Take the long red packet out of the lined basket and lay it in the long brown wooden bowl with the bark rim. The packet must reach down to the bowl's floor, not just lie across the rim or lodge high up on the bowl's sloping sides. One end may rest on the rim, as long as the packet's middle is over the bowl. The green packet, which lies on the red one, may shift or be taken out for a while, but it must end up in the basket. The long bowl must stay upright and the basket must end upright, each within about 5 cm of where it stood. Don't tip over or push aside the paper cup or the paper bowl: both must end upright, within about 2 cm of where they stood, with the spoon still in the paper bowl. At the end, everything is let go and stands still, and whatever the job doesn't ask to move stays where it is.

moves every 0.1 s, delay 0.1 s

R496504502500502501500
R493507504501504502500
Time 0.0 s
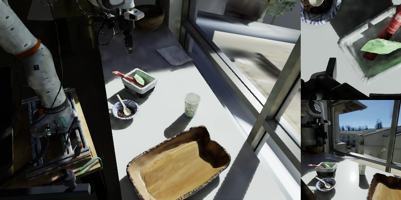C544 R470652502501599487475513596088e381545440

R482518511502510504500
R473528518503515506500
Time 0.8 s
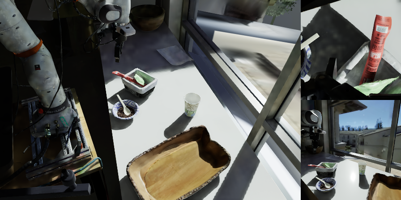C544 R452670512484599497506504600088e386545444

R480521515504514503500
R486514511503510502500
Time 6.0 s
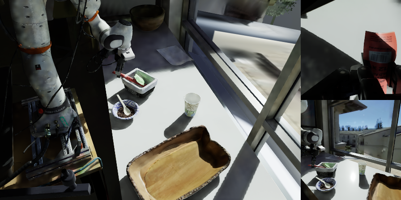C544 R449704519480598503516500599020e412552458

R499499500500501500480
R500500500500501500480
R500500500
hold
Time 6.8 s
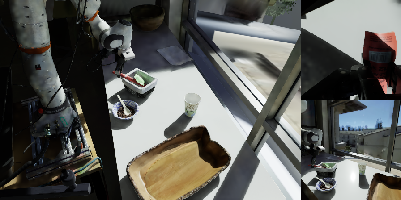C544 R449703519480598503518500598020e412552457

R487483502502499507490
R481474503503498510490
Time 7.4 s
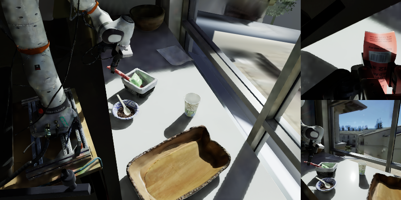C544 R440694519465593505519502598020e405549454

R483456508506497516490
R485452508505497514490
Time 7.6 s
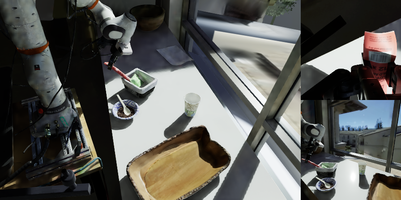C544 R436687520456590506519502598020e403548452

R487444507504498509490
R487437507504498506490
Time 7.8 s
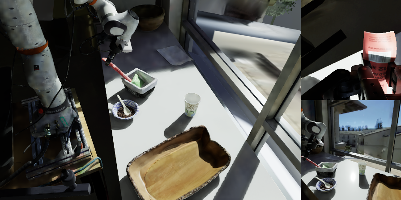C544 R433678521448585508518502598020e399547450

R487437506503498503490
R487439504
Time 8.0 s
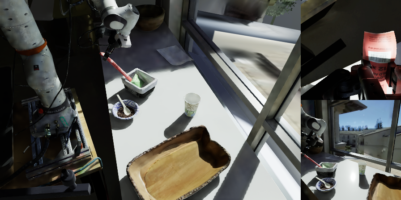C544 R431671521446584508517501598020e396546449

R490453503
R493467503
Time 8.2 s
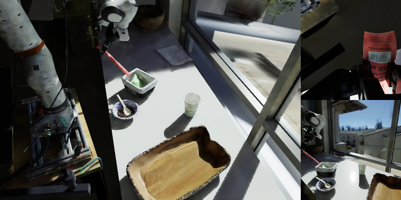C544 R429662522445583509516500599020e390545446

R497482503
R499493504
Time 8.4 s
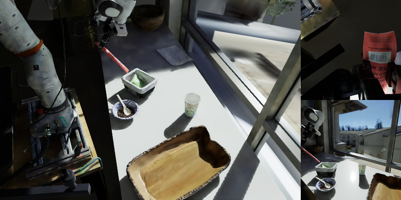C544 R427656521446584509516500599020e385545444

R501499504
R501501504
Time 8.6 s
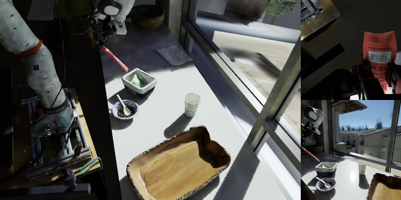C544 R427655521446584509516500599020e384545443

R502501505
R502501505
R502501505
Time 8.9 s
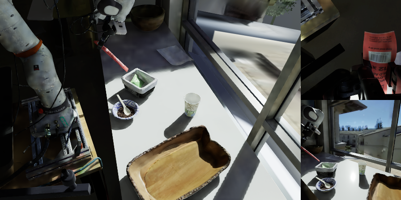C544 R427655521446584509516500599020e384545443

R502501504
R502501504
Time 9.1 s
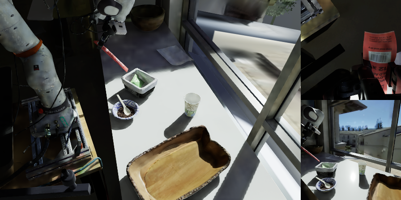C544 R427656522446584509517500599020e384545443

R502501504
R502501502
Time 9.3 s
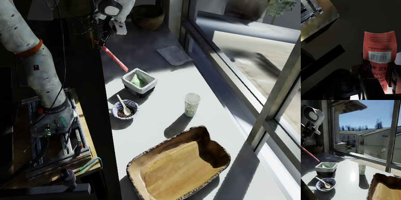C544 R427656522446583509517500599020e385545444

R501500501
hold
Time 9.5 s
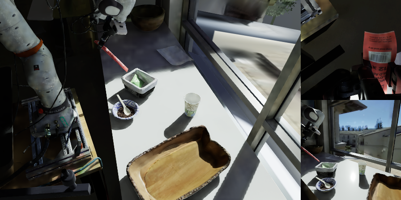C544 R427656523445583509516500599020e385545444

hold
hold
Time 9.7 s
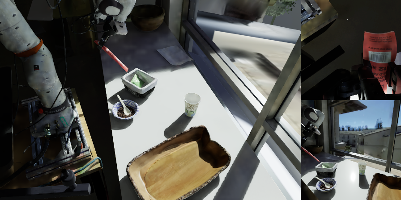C544 R427656523445583509517500599020e386545444

R505501494500500498490
R509502489500500497490
R521504475499498494490
R531507461498496490490
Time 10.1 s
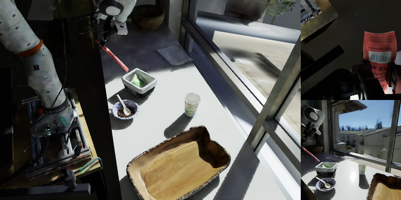C544 R429656521446583509517501598020e386545444

R543509446498494487490
R550511435499493485490
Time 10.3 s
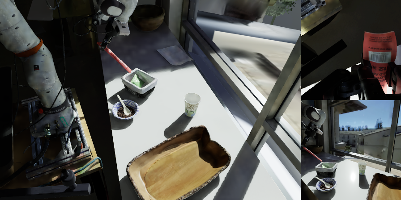C544 R433656517448585507516501599020e386545443

R553512429500492484490
R553512427500491484490
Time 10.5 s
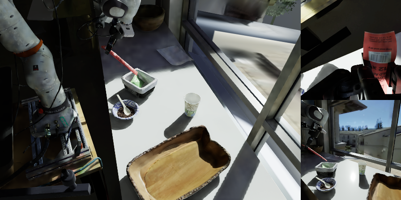C544 R441658509454589505514501599020e385545442

R552512427500490485490
R551512428499489485490
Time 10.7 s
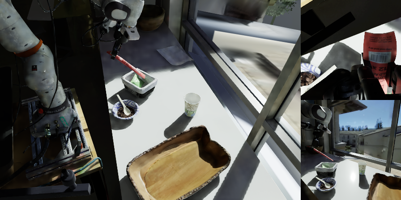C544 R452660497462592504511500599020e385545441

R550512428500488485490
R550512429500487486490
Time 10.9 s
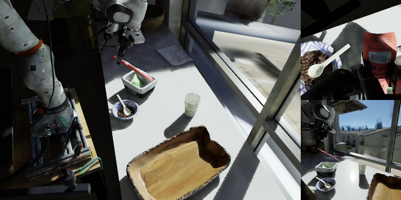C544 R459661489466594502508500600020e385545440

R550511429500487486490
R550511429500487487490
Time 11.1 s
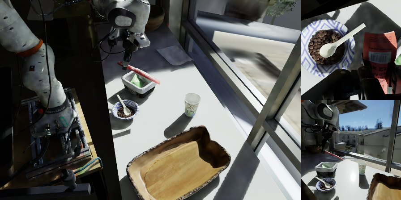C544 R467663479473596501503500600020e385545439

R549512429500486487490
R549514429500486488490
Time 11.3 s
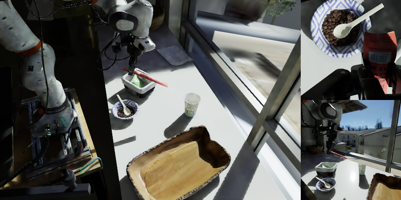C544 R477664467481598500498499600020e386545438

R546515427500485489490
R543516426500485490490
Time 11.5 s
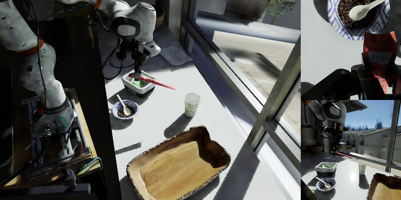C544 R485665456487599500493499600020e389545437

R539516423500485490490
R536515421500485491490
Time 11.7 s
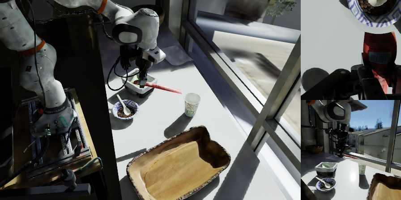C544 R489667448490600500489499599020e391545436

R532514419500485491490
R529513418500485491490
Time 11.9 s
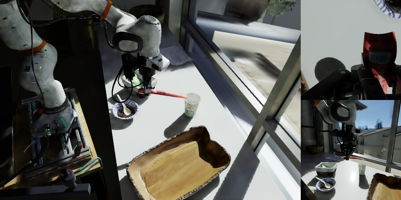C544 R494669437495600501483498599020e393545435

R525513416500486492490
R522513416500486492490
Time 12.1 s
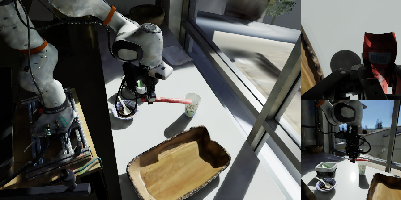C544 R498671424499600501478499598020e396545434

R521514417501486493490
R521514418501487493490
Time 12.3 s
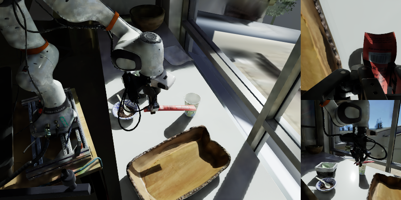C544 R501673411503600502473499596020e400546432

R522516418501487494490
R523518417501488494490
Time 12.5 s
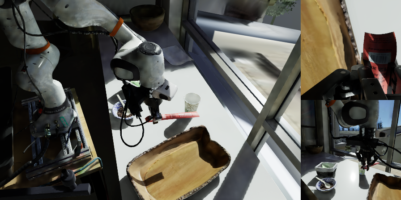C544 R504675396506600503468499595020e405547429

R523528420501488495490
R523537422500489496490
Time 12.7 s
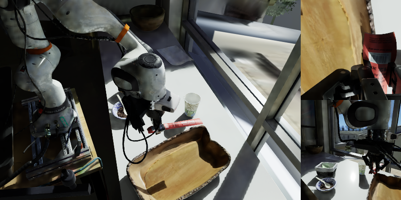C544 R506676387508600505465499594020e410549428

R520553433499490497490
R519565442499491498490
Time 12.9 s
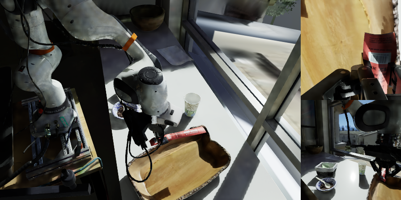C544 R508681376510599506462499592020e417552425

R515571459499493498490
R514572473499494498490
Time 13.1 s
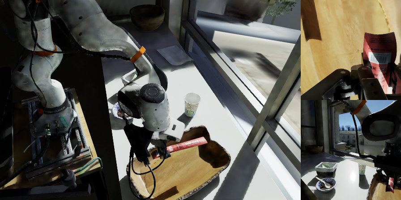C544 R509693367510599506459499591020e427558421

R512565485500495498490
R510556491500496498490
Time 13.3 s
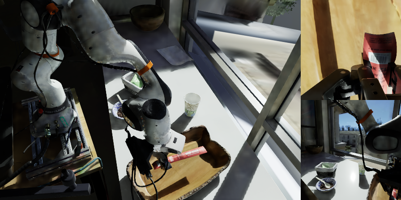C544 R510701365510599506459499591020e433562419

R509543494500496497490
R508534494500496497490
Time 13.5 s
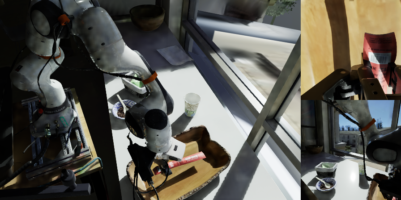C544 R511710364509599506458499591020e438567417

R507522495500497497490
R506514495500497497490
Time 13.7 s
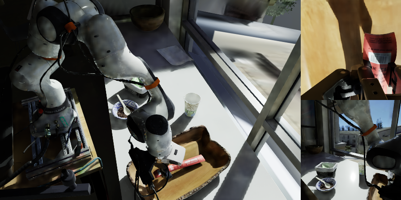C544 R511716364509599506458498591020e441571415

R505507495500497497490
R504503496500497497490
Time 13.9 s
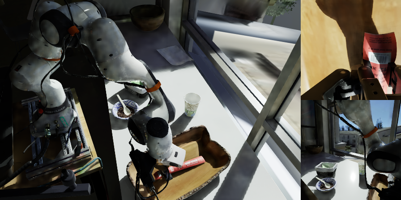C544 R511718364509599506458498591020e442572414

R503502496500497497490
R503501497500497497490
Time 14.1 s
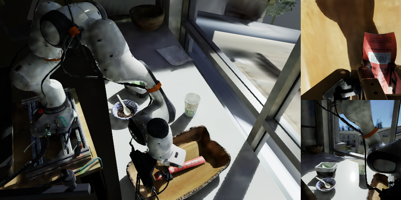C544 R512718364509599506458498591020e442572414

R503501497500497497490
R503501497500497497490
R502501497500497497490
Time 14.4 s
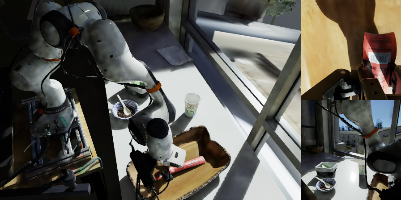C544 R512718363510599506457499591020e442572414

R501500498
hold
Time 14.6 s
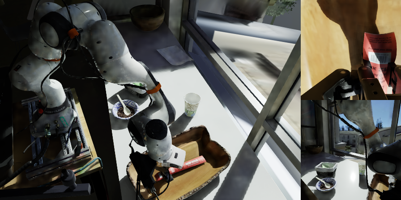C544 R512718363511599506456499590020e442572413

hold
hold
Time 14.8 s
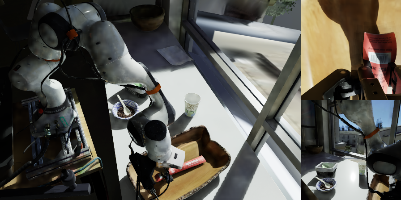C544 R512718362512599506455500590020e442573412

hold
hold
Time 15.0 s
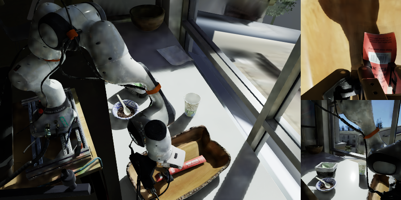C544 R513718363512599506455500589020e442573412

hold
hold
R499499500499500500540
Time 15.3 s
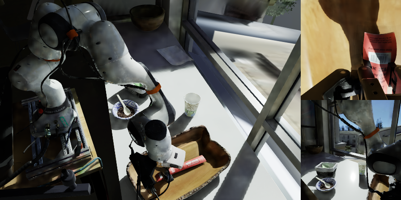C544 R513718363512599506455500589020e442573412

R499499500499500500540
R499499501500500501540
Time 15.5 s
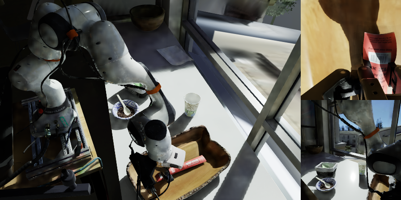C544 R513718363512599506455500589025e442573412

R498499501500500501540
R498491502500500501540
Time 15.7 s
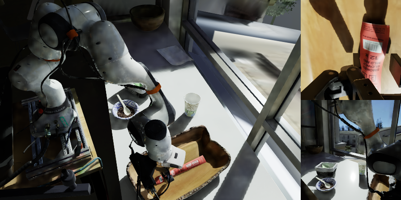C544 R513718362512599506455500589049e442573412

R498484502500500501539
R498463502500500501530
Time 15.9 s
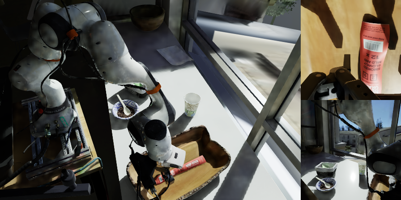C544 R513717362513599506455501589067e442572413

R496446502500500501520
R493430503501501502511
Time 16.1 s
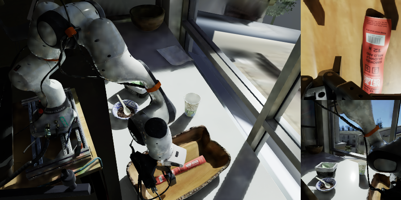C544 R514714362513599505455502589082e440570413

R491421505501502502500
R489424507501502503500
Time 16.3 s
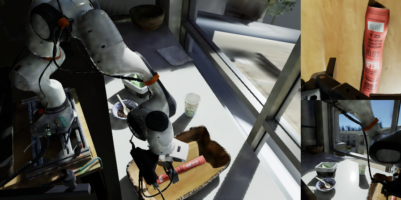C544 R516701361514599505454502589088e435565416

R488432508501502503500
R487457507501502503500
